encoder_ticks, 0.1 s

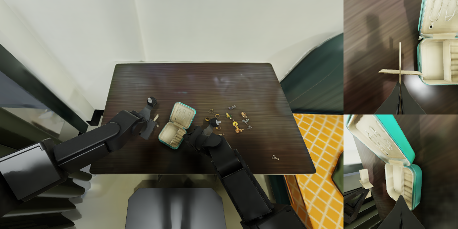R joints 6 5 23 -99 -65 -36 36, 447 -31 67, 50 55 -67, -37 -57 -73, 0. L joints 24 -33 -64 97 40 23 -54, 488 114 77, 37 -23 -90, -54 -84 0, 1. Torso joints 21. Base. Camera 221 24 637, 50 0 -87, 0 -100 0
2115,2108,2311,923,1309,1643,2458,0,2318,1674,1320,3157,2504,2315,1437,1,21,0,0,2048

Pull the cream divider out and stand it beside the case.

2105,2157,2327,912,1324,1643,2505,0,2318,1636,1333,3152,2524,2284,1468,0,21,0,0,2048
